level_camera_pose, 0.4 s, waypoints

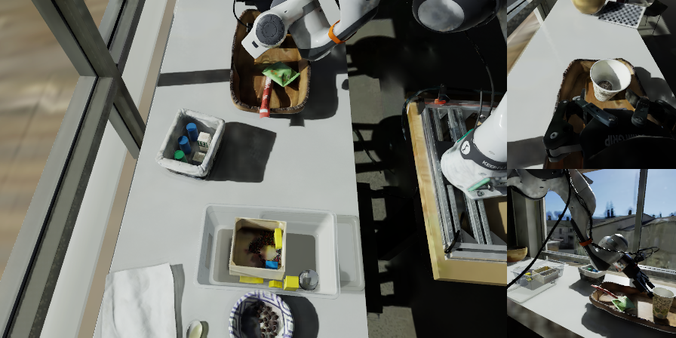R 56 794 932, 4 64 77, 100 0 -6, 88. Camera 904, 0 89 46, 100 0 0
R514699483504564577600500494088

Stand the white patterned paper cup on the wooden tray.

R515684478506564577600499492088
